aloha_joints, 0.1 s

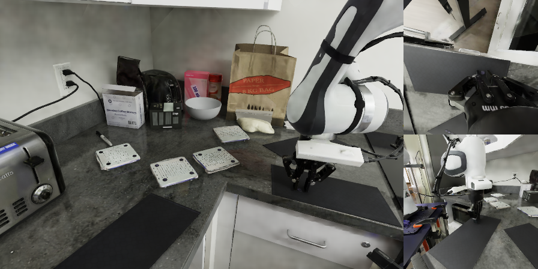R joints -10 22 -1 -144 3 167 16, 450 -93 17, 1 1 -100, 51 86 1, 26. Camera 42 357 447, 84 -30 -46, -33 -95 3
[-0.178, 0.384, -0.024, -2.511, 0.044, 2.915, 0.272, 0.29]

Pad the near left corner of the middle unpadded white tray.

[-0.168, 0.411, -0.031, -2.501, 0.041, 2.931, 0.285, 0.26]
